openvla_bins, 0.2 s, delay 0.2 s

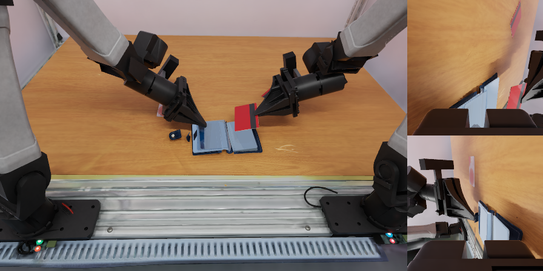R 129 -52 554, -95 25 18, 31 67 67, 0. L -4 -29 575, 80 39 46, 60 -60 -54, 0. Camera 425, 2 -70 -71

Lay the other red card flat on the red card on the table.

140 119 140 127 140 137 0 124 129 126 128 128 128 0
